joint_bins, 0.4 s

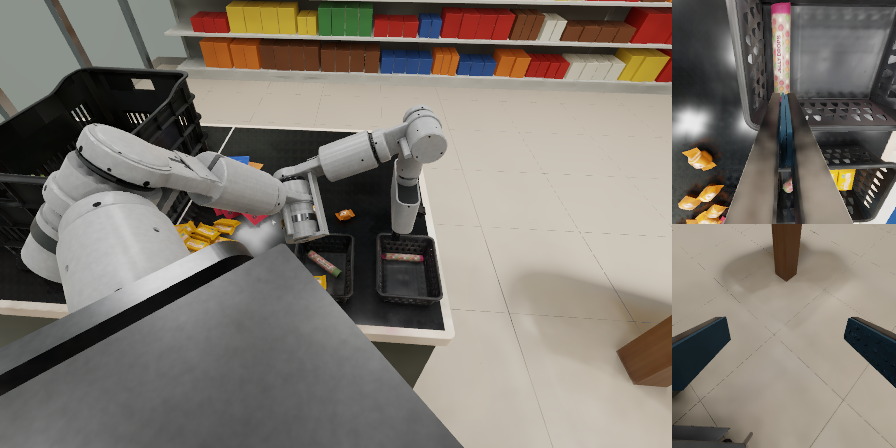R joints -98 76 100 -96 26 44 -15, 518 -413 -64, 73 3 -68, 4 -100 0, 94. L joints -133 -78 127 -85 -35 113 6, 495 380 102, -1 0 -100, -69 -72 1, 0. Torso joints 255. Base. Head 52 46. Camera 38 42 711, 43 55 -72, 79 -62 0

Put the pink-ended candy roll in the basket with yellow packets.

128 128 128 128 128 128 128 255 125 116 134 154 135 108 131 90 128 128 128 128 128 128
